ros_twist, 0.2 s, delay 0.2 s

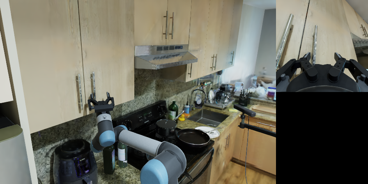R 633 40 710, 71 -41 57, -50 -87 1, 78. Camera -217 649 1011, 65 -71 -27, -74 -67 0

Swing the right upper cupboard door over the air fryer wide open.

twist: {linear: {x: 0.001, y: -0.002, z: 0.002}, angular: {x: 0.00, y: 0.00, z: 0.00}}
gripper: {position: 0.078}
